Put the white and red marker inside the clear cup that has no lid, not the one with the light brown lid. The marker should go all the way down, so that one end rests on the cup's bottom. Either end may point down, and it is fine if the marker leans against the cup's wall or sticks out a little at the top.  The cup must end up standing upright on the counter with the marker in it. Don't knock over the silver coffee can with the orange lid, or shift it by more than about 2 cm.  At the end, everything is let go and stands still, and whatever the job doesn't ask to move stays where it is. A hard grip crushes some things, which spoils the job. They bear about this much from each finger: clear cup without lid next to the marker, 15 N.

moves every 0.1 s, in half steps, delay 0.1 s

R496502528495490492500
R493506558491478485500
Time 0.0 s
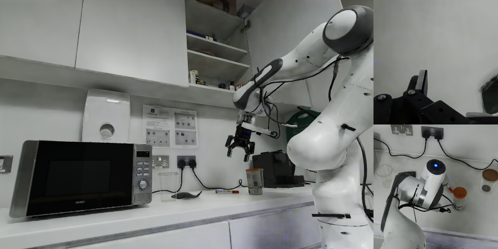C486 R562488475471595513408476470087e623414356

R492506564490476482500
R490510584486472477500
R490516596485470476500
R491514594485470476500
R492518600485468476500
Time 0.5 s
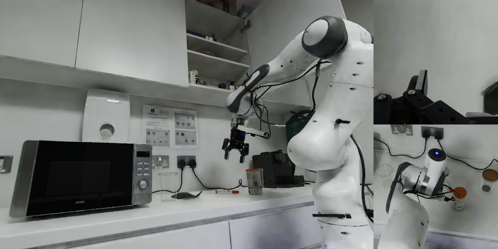C486 R560490485478597507411483459087e617408370

R493522603483468475500
R494522601485468476500
R493524605485468476472
R492526607485468476472
R493524605486468474474
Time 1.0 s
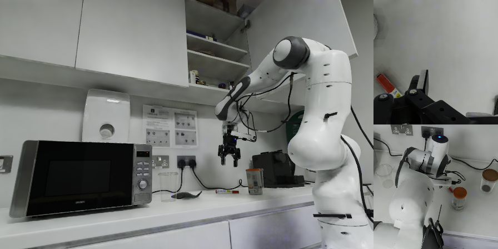C486 R558495501490599497417490445081e606405393

R492526607486468474484
R492528607484468473493
R493526603486470474500
R492528604486468474500
R492530604484466473500
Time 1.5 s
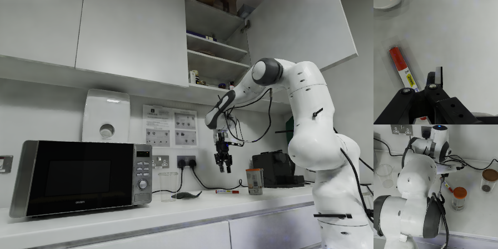C486 R556502517504599489427495432059e595410414

R494524594488470475500
R494524589488470475500
R495520580489472476500
R495514571488474478500
R496508562490478482500
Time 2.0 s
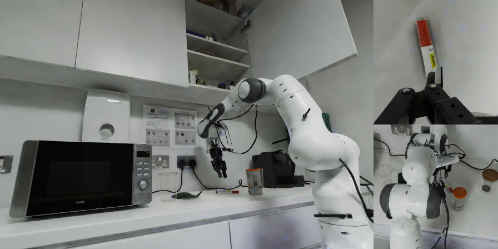C486 R555509530519597484440499420059e585419431

R496504554492478483500
R498502547494480484500
R499498538493482486500
R500498533493484486500
R501498532494484487500
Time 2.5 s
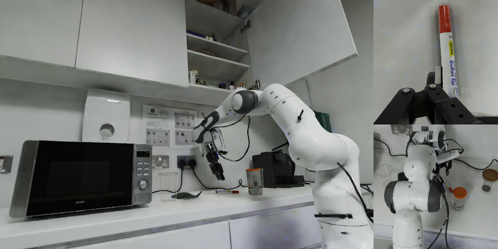C486 R554512537529594482449499414059e580428440

R501498532494486487500
R500498529494486487500
R501494524497490491500
R501492520497492493500
R503490514499494494500
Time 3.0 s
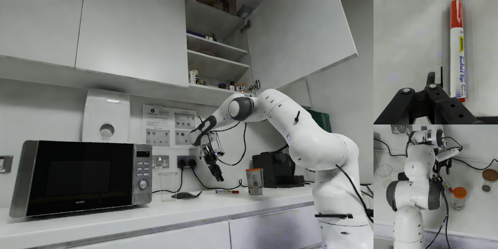C486 R553514540534592482454499411059e577433444

R505486510499494494500
R506486509499496494500
R506486506499496494500
R503490507
R501496506
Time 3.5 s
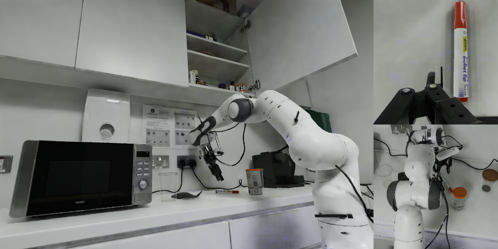C486 R554512541536592482455500411059e576434445

hold
hold
hold
hold
hold
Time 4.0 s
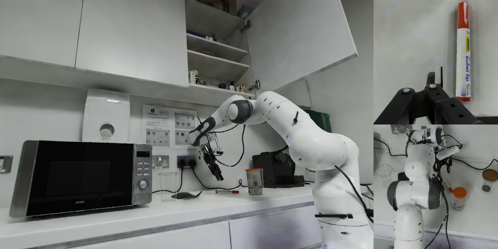C486 R554512542537591482456500410059e576436446

hold
R486524503
R473544509500498500500
R472548510
R474556514
R477554516
R481546519505500503500
R485540519505500503500
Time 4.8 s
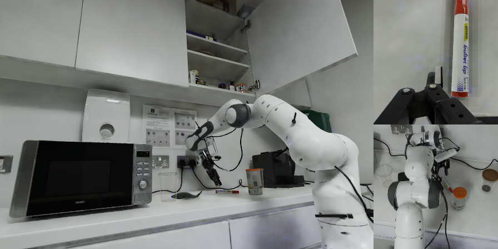C486 R551520542538590480458498409059e574440448

R487534516507502504500
R488530514507502504500
R490524512507502504500
R491524511505502503500
R492524509505504503500
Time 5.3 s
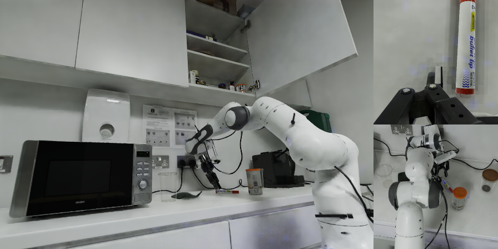C486 R550525543538590481459498409059e573442449

R492524509505504503500
R492524509507504504500
R492522509507504504500
R492518509507504504500
R493516507507504504500
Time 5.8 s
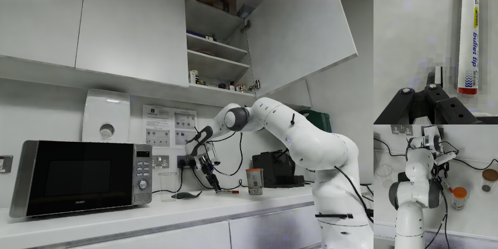C486 R550527543539590481459498409059e572443450

R494512506505504503460
R494512506505504503460
R494512506505504503460
R494510506505504503460
R495510504505504503461
